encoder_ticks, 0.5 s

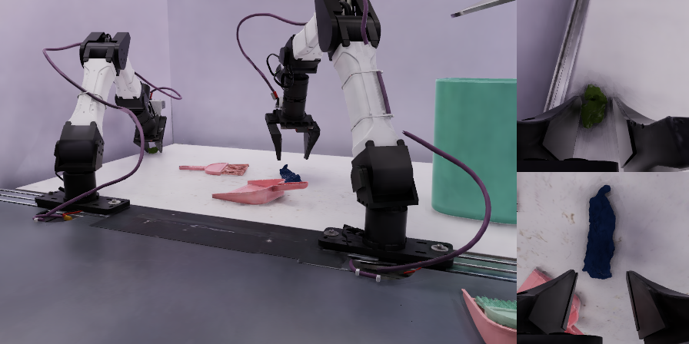R joints 36 123 103 -49 2 5, 378 -30 71, 30 18 -94, 51 -86 0, 62. L joints 23 134 94 3 7 5, 562 518 19, 77 19 -60, 25 -97 1, 39. Camera -676 -364 280, 90 37 -23, 38 -93 0
2457,3452,3221,1486,2074,2103,62,2306,3578,3113,2087,2129,2101,39

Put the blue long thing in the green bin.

2461,3504,3203,1562,2095,2173,69,2306,3578,3113,2087,2129,2101,0
